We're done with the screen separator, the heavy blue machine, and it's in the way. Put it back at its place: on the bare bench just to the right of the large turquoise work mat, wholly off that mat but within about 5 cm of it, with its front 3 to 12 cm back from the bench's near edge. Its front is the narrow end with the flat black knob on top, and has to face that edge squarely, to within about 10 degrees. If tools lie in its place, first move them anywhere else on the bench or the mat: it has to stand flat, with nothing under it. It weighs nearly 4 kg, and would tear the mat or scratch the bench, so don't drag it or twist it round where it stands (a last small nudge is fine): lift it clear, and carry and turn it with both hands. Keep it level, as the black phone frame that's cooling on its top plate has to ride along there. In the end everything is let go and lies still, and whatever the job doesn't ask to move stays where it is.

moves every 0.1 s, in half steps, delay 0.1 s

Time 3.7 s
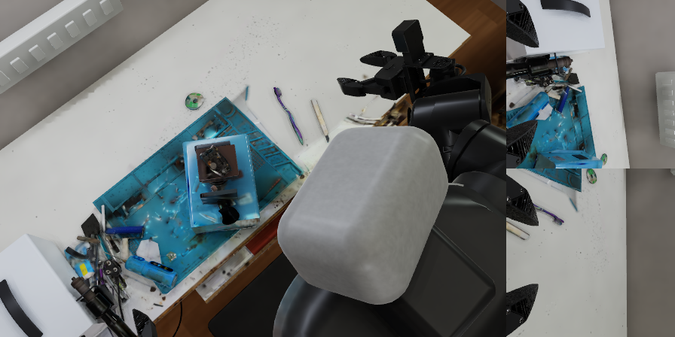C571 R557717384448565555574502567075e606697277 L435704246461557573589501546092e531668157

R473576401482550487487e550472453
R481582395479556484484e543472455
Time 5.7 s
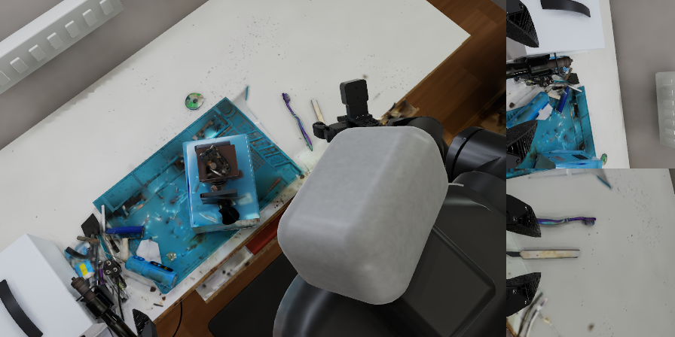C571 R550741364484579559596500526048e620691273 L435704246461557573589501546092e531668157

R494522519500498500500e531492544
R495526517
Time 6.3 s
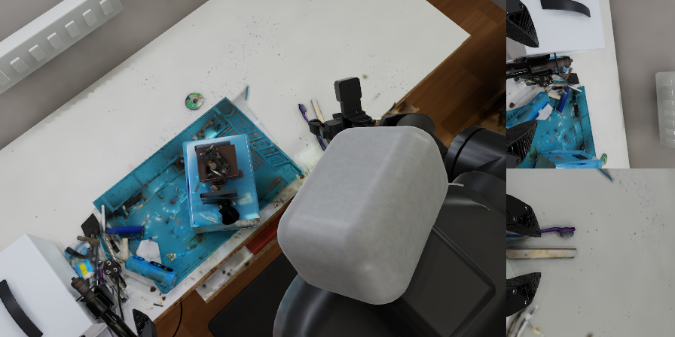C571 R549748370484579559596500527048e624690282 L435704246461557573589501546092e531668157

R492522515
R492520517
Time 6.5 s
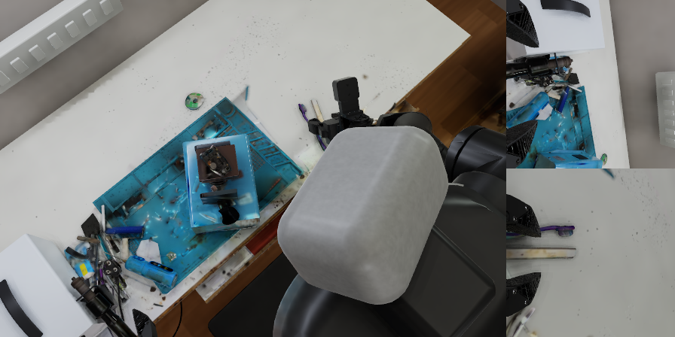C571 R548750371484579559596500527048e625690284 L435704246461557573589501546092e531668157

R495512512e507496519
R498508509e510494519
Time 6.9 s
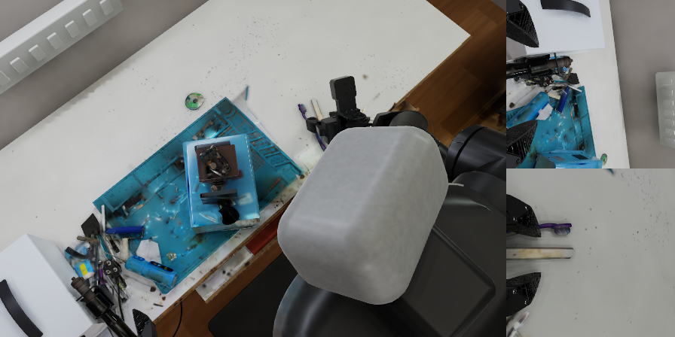C571 R548753373484579559596500527048e625690288 L435704246461557573589501546092e531668157

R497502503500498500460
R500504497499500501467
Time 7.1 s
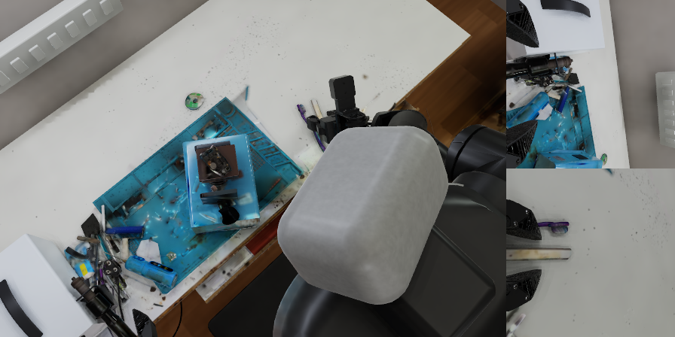C571 R547753374483578560596500527031e625690288 L435704246461557573589501546092e531668157

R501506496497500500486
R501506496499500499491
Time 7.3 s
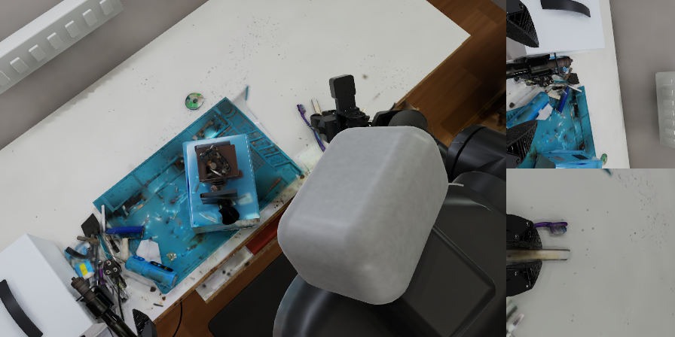C571 R547753375483578560596500527017e625690288 L435704246461557573589501546092e531668157

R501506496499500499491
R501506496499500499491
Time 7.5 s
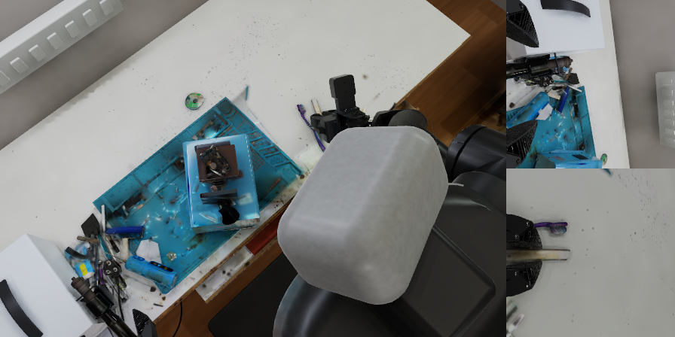C571 R547753375483578560596500528017e625690288 L435704246461557573589501546092e531668157

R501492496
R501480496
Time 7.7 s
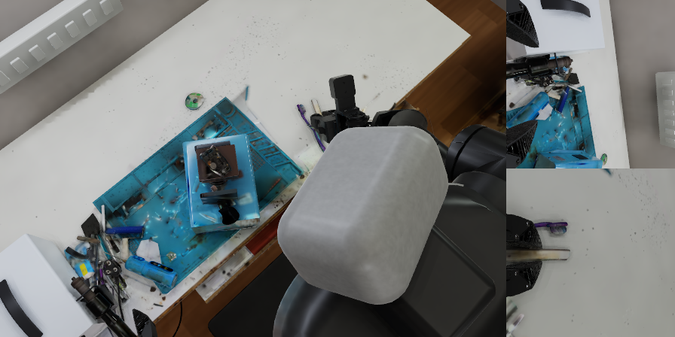C571 R547753374483578560596500528017e625690288 L435704246461557573589501546092e531668157

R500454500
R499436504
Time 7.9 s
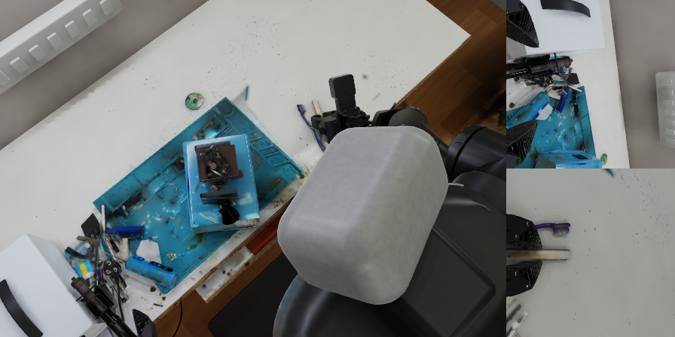C571 R547751373484579558596499528017e625690289 L435704246461557573589501546092e531668157

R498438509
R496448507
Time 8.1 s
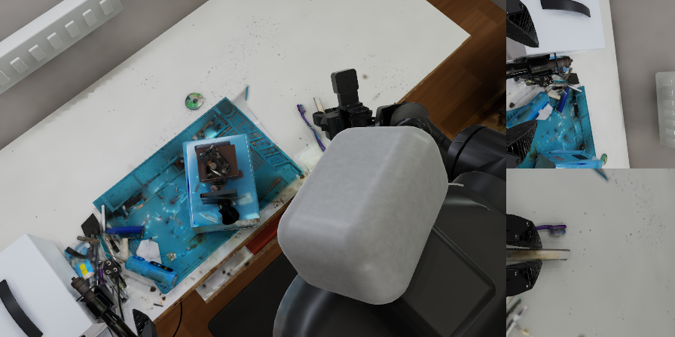C571 R547744373484579559596499528017e625690289 L435704246461557573589501546092e531668157

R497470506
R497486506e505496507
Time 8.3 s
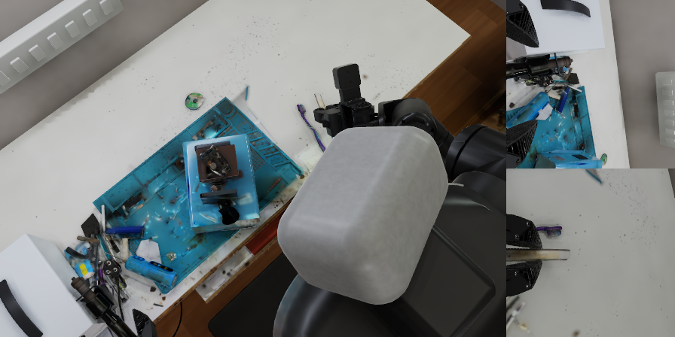C571 R547741373484579559596499528017e625690290 L435704246461557573589501546092e531668157

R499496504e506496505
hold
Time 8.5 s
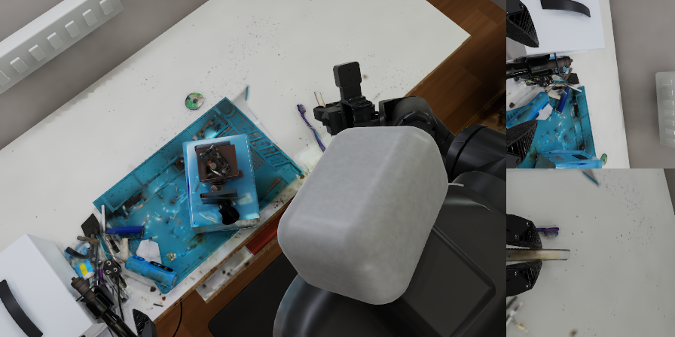C571 R547740374483579559596499528017e625690290 L435704246461557573589501546092e531668157

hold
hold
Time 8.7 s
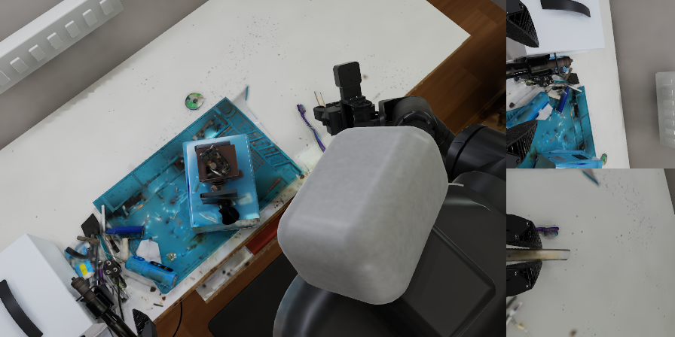C571 R547740374483579559596500528017e626690291 L435704246461557573589501546092e531668157

hold
R521498521
R542498543
R575498572
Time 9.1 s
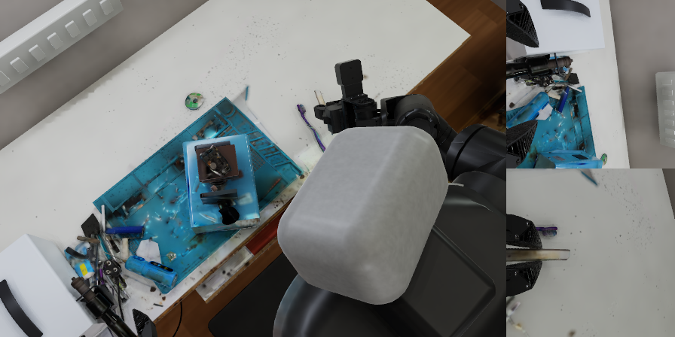C571 R549740376482579559596501528017e627689292 L435704246461557573589501546092e531668157

R587500586
R597506595
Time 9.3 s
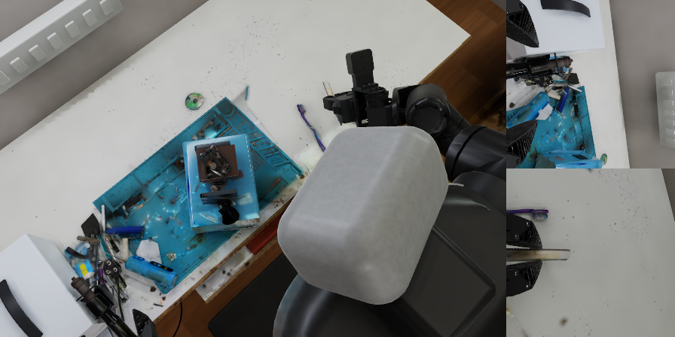C571 R555740383482579559596501528017e630686295 L435704246461557573589501546092e531668157

R597514592
R569544561e509490511
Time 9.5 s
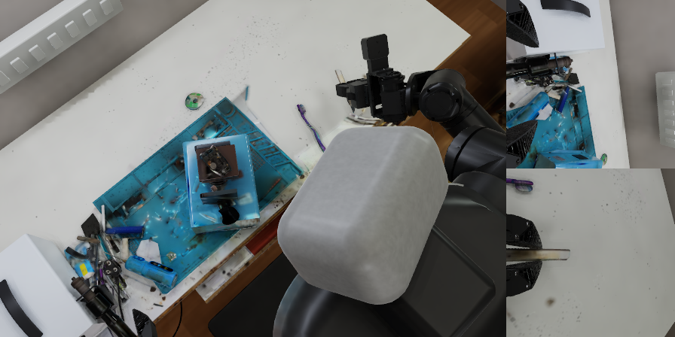C571 R564741392482579559596501529017e634683298 L435704246461557573589501546092e531668157

R540568533e493506496
R509566505
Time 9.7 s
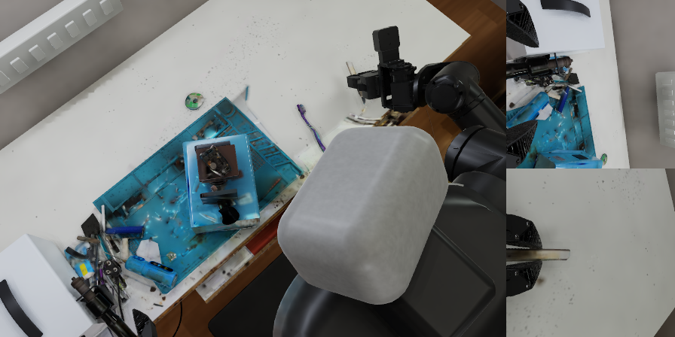C571 R571745398483578560596499528017e635682300 L435704246461557573589501546092e531668157

R503548500
R499524499499500501526
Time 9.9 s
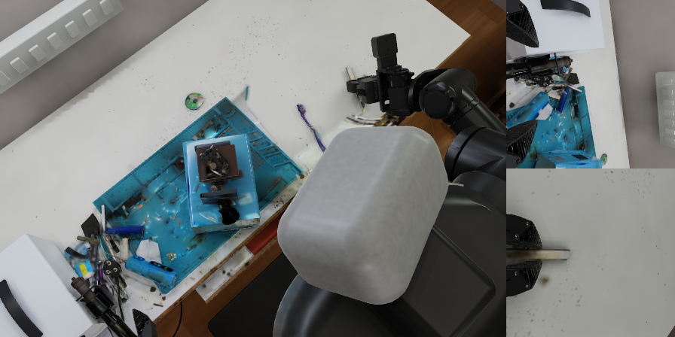C571 R572751399483579559596499528017e634683299 L435704246461557573589501546092e531668157

R499512499499500501526
R500508497500500500522
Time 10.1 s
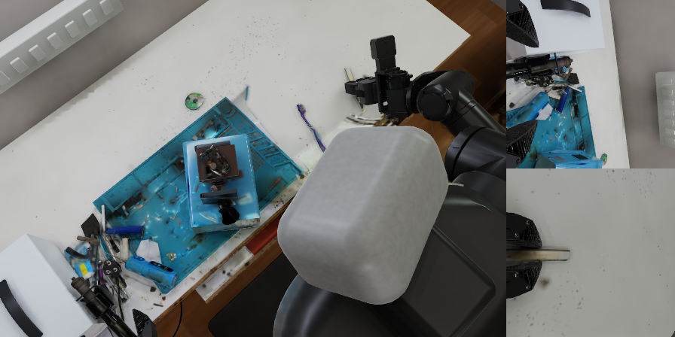C571 R571753399483578560596500528026e634683299 L435704246461557573589501546092e531668157

R503506497499500499509
R501506496
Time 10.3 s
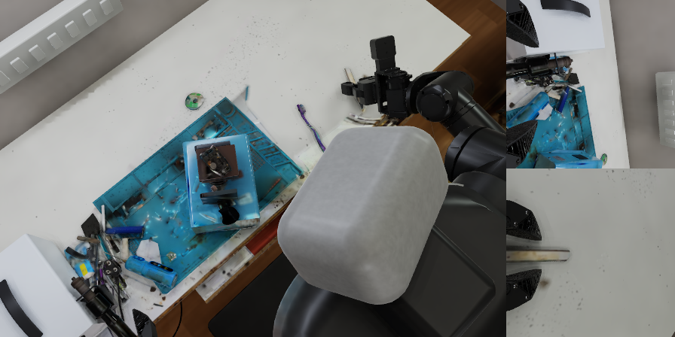C571 R571753399483578560596500528040e634683299 L435704246461557573589501546092e531668157

R503506497
R503504497
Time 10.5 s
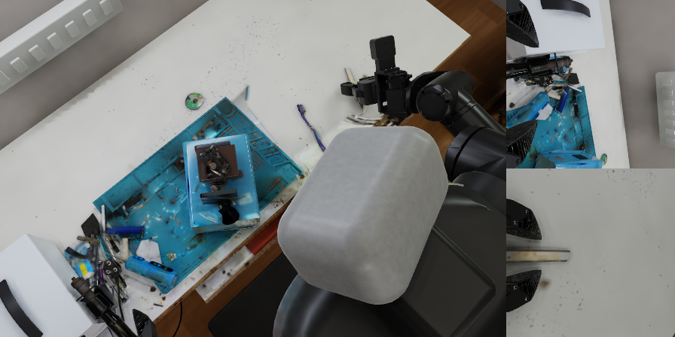C571 R571753399483579559596500528041e634683299 L435704246461557573589501546092e531668157

R503504497
R503504497
R503504497
R509480478
R513454461
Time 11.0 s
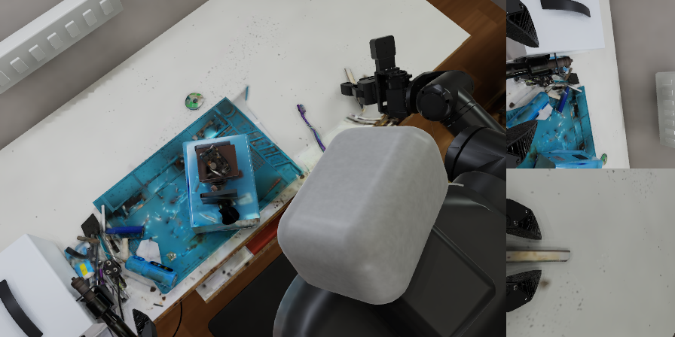C571 R571753398483579559596500528041e634683298 L435704246461557573589501546092e531668157

R502426435
R494412417504496501500
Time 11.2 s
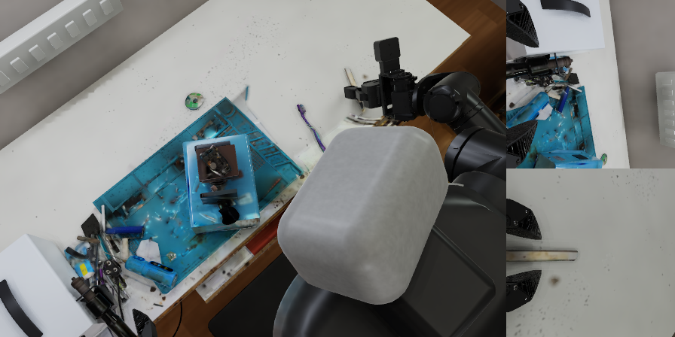C571 R573746391484579558596500527041e637681293 L435704246461557573589501546092e531668157

R466428394503490503500
R450446388503490500500e497496428
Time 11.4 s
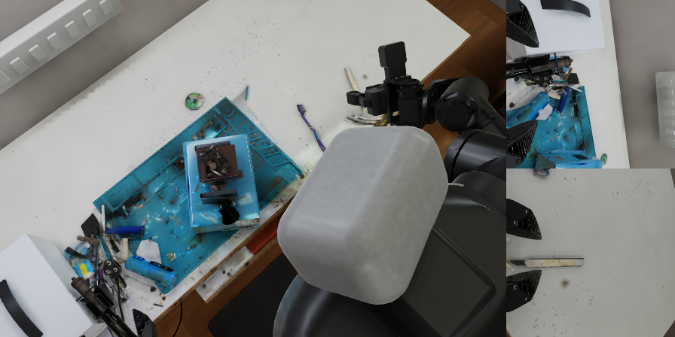C571 R571740384482579559596500529041e638680288 L435704246461557573589501546092e531668157

R432470378500488500500e489500428
R427480378500486503500
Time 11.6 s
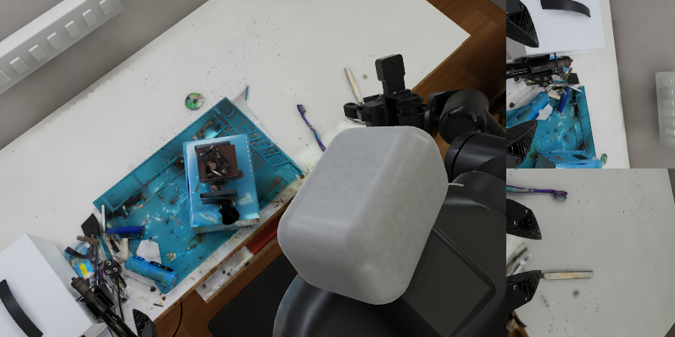C571 R566736372481579558594499533041e638679281 L435704246461557573589501546092e531668157

R433496386499488501500
R440506396499490501500
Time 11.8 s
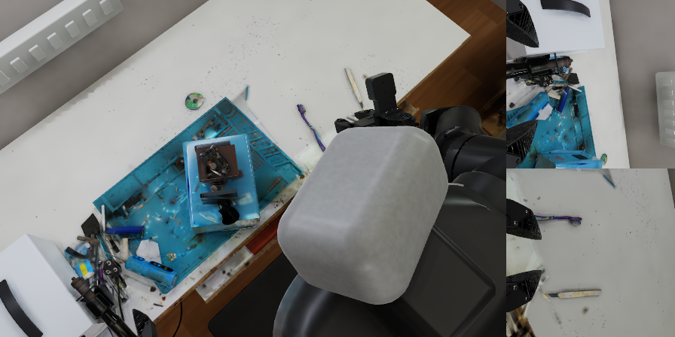C571 R558735358478579557593499538041e638678274 L435704246461557573589501546092e531668157

R450508418500490503500e513480479
R461506433497492503500e518480495
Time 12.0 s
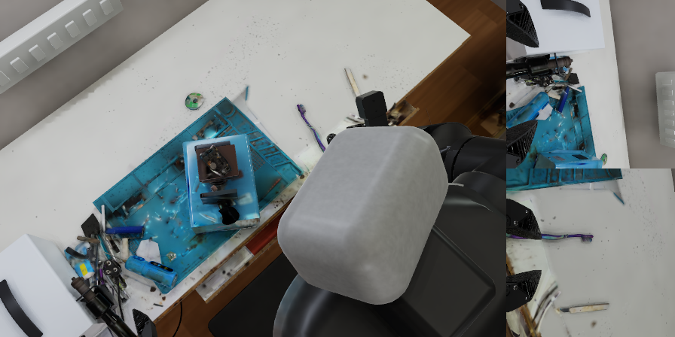C571 R554735352476579557592499540041e638677271 L435704246461557573589501546092e531668157

R481504464
R491498486
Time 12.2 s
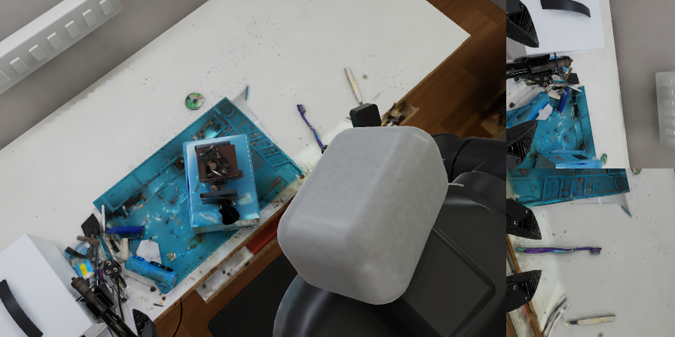C571 R551736346474579555591500542041e639676271 L435704246461557573589501546092e531668157

R499494501
R497494503
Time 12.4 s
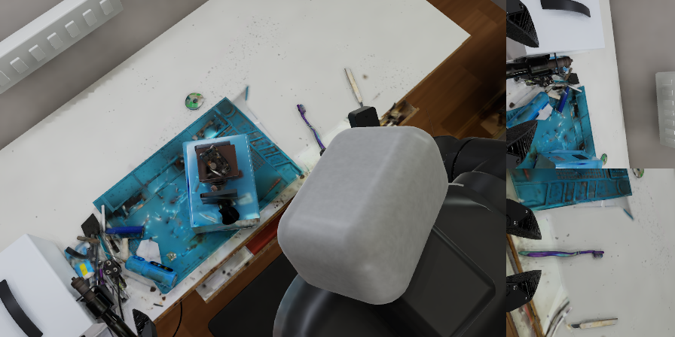C571 R551737345474579555591500542041e639676271 L435704246461557573589501546092e531668157

R497494503
R497496503
R497496503
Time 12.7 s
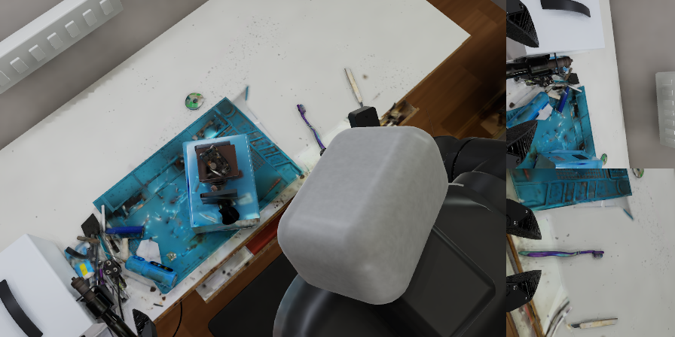C571 R551736345474579555591500542041e639675271 L435704246461557573589501546092e531668157

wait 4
R496508507
R494518513
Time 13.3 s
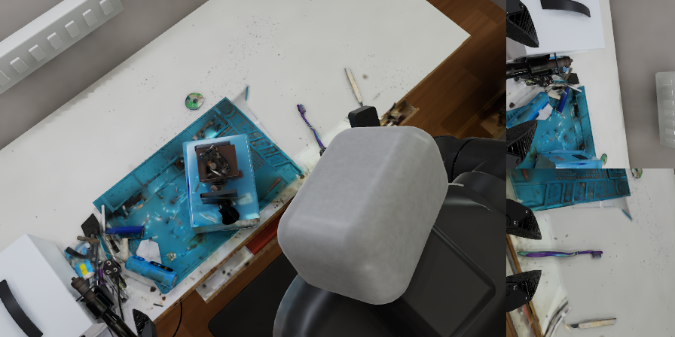C571 R550736345474579556591500542041e639676271 L435704246461557573589501546092e531668157

R494526516
R496518510e503504521
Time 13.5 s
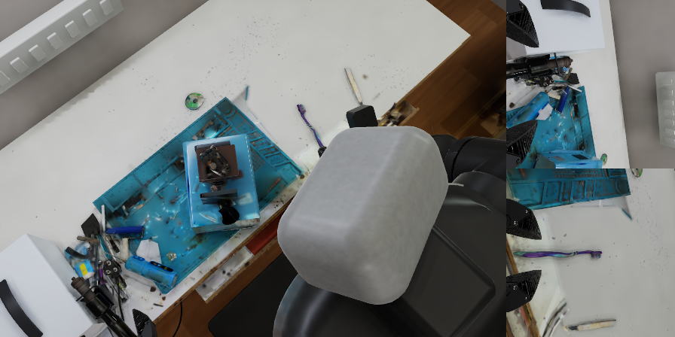C571 R550738347474579556591500542041e639677272 L435704246461557573589501546092e531668157

R495516512e504504522
R494522513
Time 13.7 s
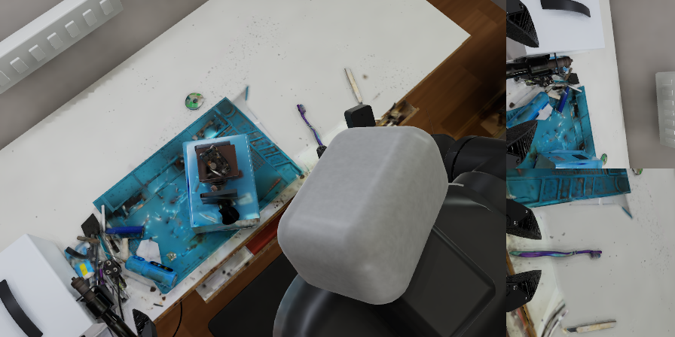C571 R549740348474579556591500542041e639677274 L435704246461557573589501546092e531668157

R492526515
R492526515
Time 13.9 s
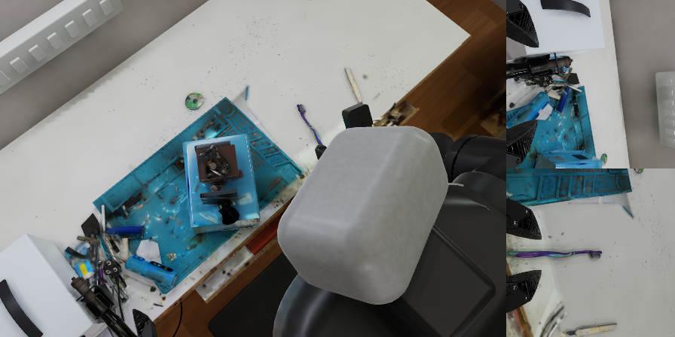C571 R548742350474579556591500542041e638678276 L435704246461557573589501546092e531668157

R492522515
R494522516
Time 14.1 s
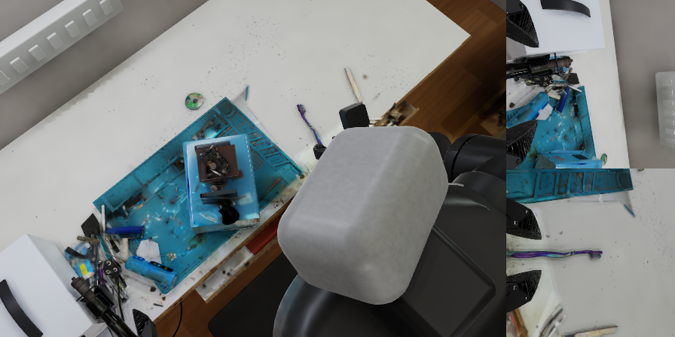C571 R547745351474579556591500542041e637680277 L435704246461557573589501546092e531668157

R492524517
R492526517
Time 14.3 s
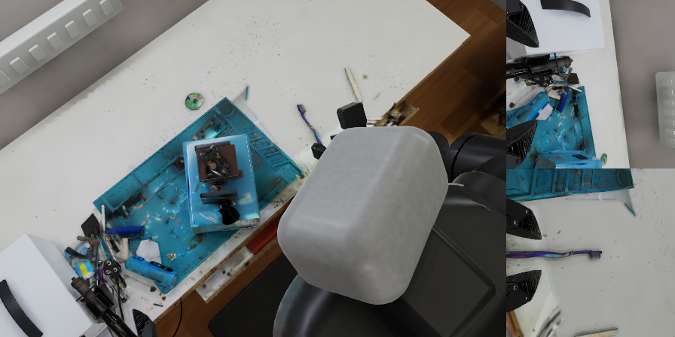C571 R547747353474579556591500542041e636681278 L435704246461557573589501546092e531668157

R494522513
R494520513
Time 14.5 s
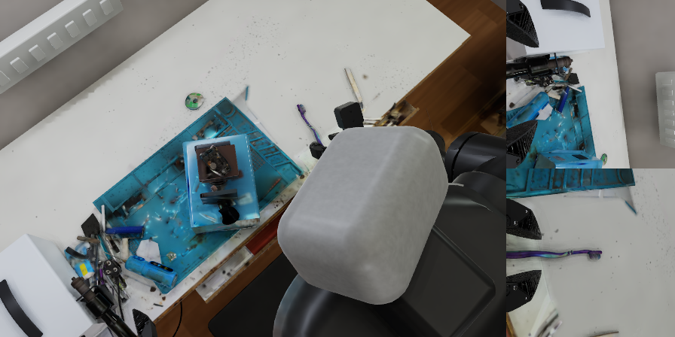C571 R546749354474579556591500542041e635682279 L435704246461557573589501546092e531668157

R492522515
R494520516
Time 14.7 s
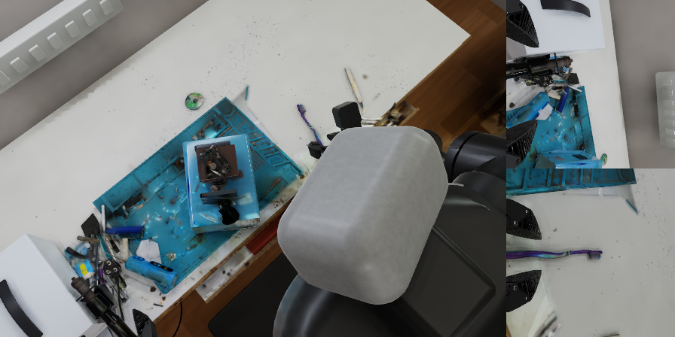C571 R545751355474579556591500542041e634683280 L435704246461557573589501546092e531668157

R495516512
R497508506500500500460
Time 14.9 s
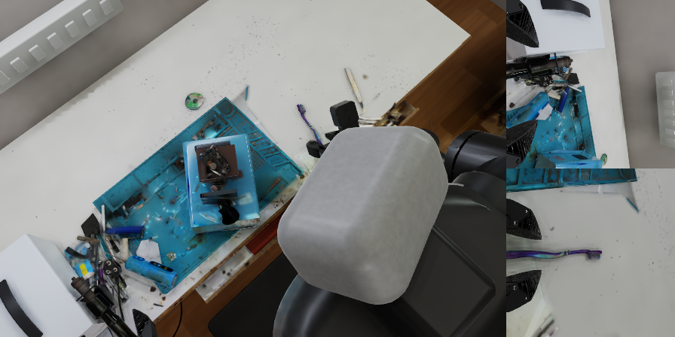C571 R545753357474579556591500542041e633684281 L435704246461557573589501546092e531668157

R500504500500500500460
R500502500500500500467
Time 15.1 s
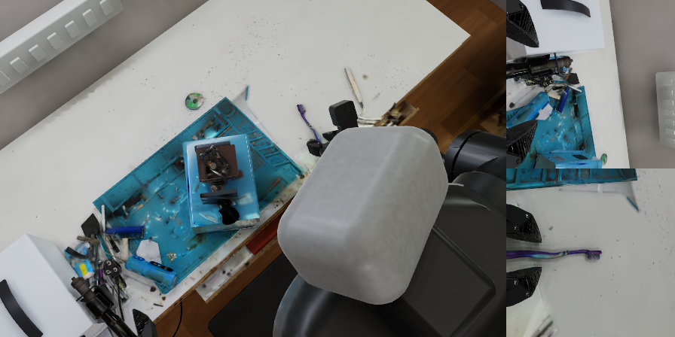C571 R545753357474579556591500542023e633684282 L435704246461557573589501546092e531668157

R501504499500500500487
R501504499500500500491
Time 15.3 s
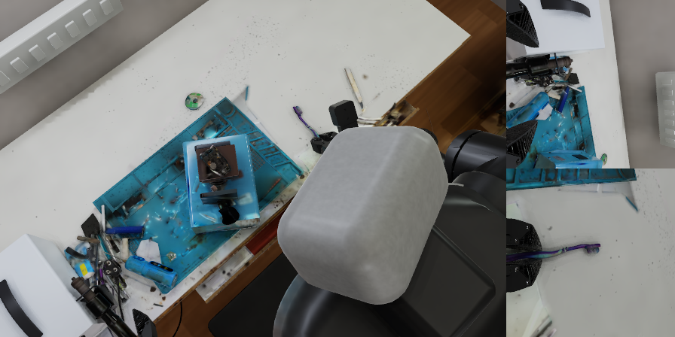C571 R544753358474579556591500542010e633684282 L435704246461557573589501546092e531668157

R503502497500500500491
R503502497499500499491
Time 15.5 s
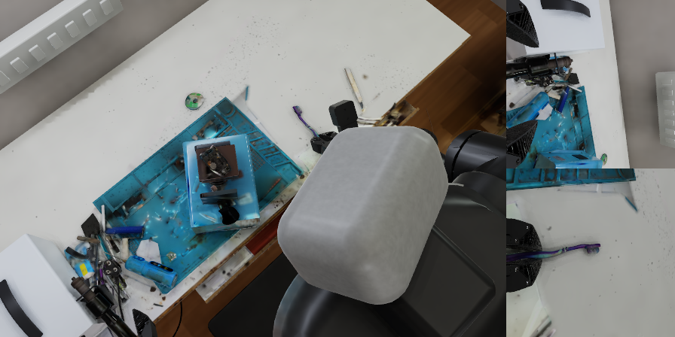C571 R544753358474578556591501542010e633684281 L435704246461557573589501546092e531668157

R503488497
R501474499
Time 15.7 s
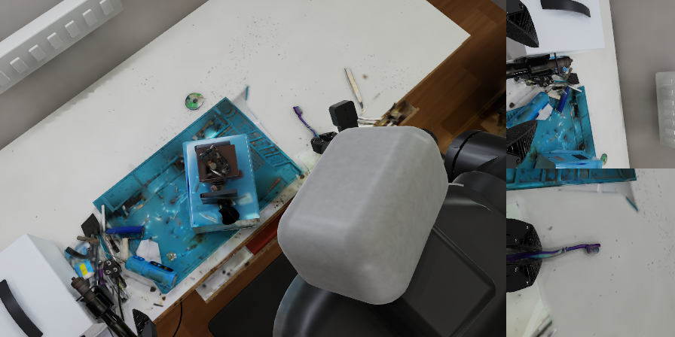C571 R545753357474579556591500542010e633684281 L435704246461557573589501546092e531668157

R499452504
R499438504
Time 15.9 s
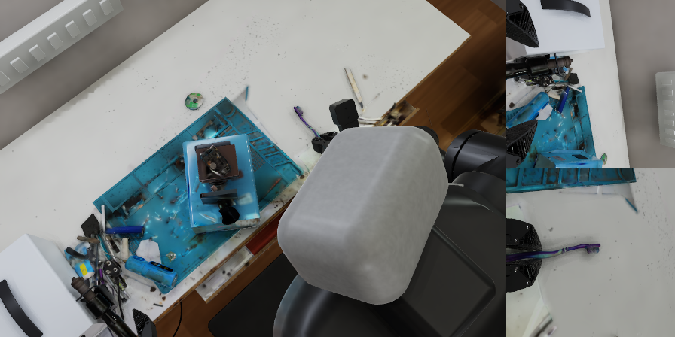C571 R545750357474580555591500542010e633684282 L435704246461557573589501546092e531668157

R497440506
R496448507
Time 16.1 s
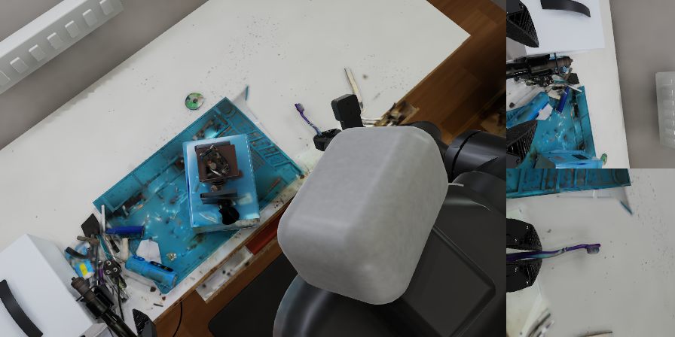C571 R545744356474580555591500542010e633684282 L435704246461557573589501546092e531668157

R499472507
R497486506
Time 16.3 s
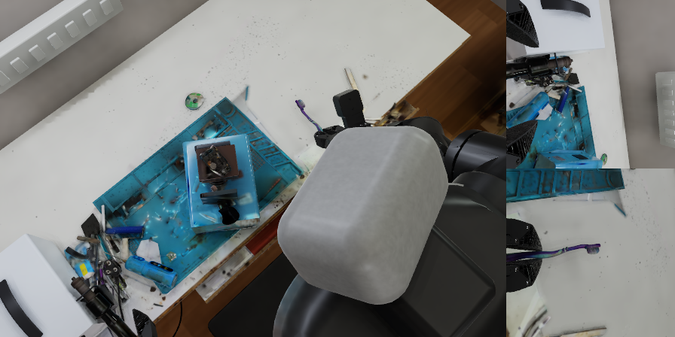C571 R545740357474579555591500542010e633684282 L435704246461557573589501546092e531668157

R499496504
R497496503
